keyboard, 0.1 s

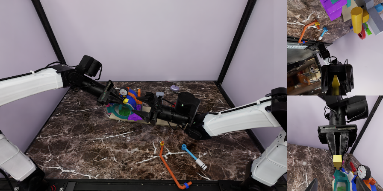R -34 384 397, -94 -8 32, 33 -37 87, 52. L -98 396 429, 85 52 -11, 36 -39 85, 9. Camera 634, -1 65 76, 100 2 0

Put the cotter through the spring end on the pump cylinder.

L> x9
